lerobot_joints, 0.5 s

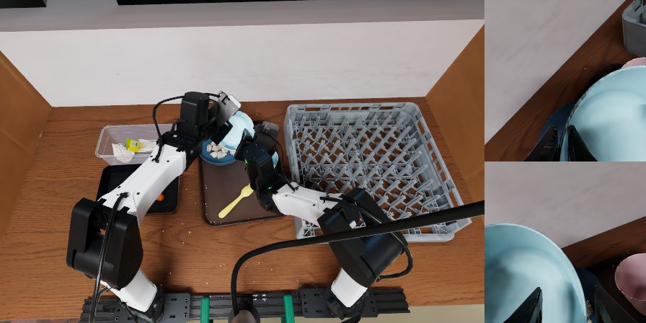R joints 37 102 52 37 29 33, 452 -30 204, 97 10 -22, -1 -89 -45, 33. L joints -21 101 78 -8 6 29, 491 46 246, 77 -39 -50, -60 -70 -39, 7. Camera -13 2 849, 50 -1 -87, -3 -100 -1
{"right_j1.pos": 37.3, "right_j2.pos": 102.4, "right_j3.pos": 52.1, "right_j4.pos": 36.6, "right_j5.pos": 29.1, "right_j6.pos": 33.3, "right_grip.pos": 36, "left_j1.pos": -21.1, "left_j2.pos": 101.4, "left_j3.pos": 78.1, "left_j4.pos": -7.6, "left_j5.pos": 5.7, "left_j6.pos": 28.7, "left_grip.pos": 7}

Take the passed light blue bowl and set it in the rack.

{"right_j1.pos": 36.5, "right_j2.pos": 104.9, "right_j3.pos": 53.4, "right_j4.pos": 38.0, "right_j5.pos": 29.1, "right_j6.pos": 31.3, "right_grip.pos": 35, "left_j1.pos": -21.1, "left_j2.pos": 101.4, "left_j3.pos": 78.1, "left_j4.pos": -7.6, "left_j5.pos": 5.7, "left_j6.pos": 28.8, "left_grip.pos": 0}
